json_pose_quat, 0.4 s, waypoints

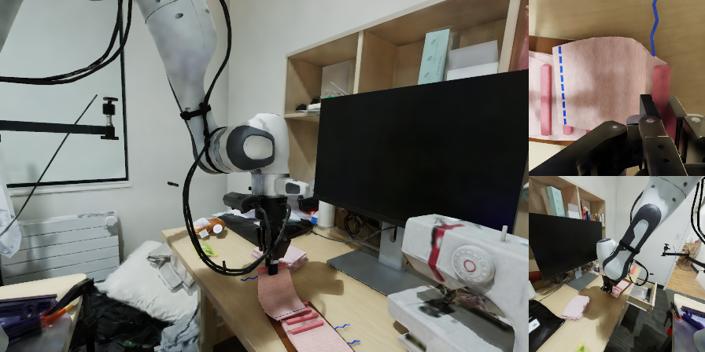R 515 -20 78, -3 -13 -99, 8 99 -14, 11. Camera 206 -477 374, 52 84 -15, 85 -52 3
{"arm": {"position": [0.515, -0.020, 0.078], "rotation": [0.014, -0.039, -0.997, 0.068], "gripper": 0.011}}

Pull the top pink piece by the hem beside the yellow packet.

{"arm": {"position": [0.495, 0.151, 0.044], "rotation": [0.002, 0.019, -0.998, 0.062], "gripper": 0.000}}
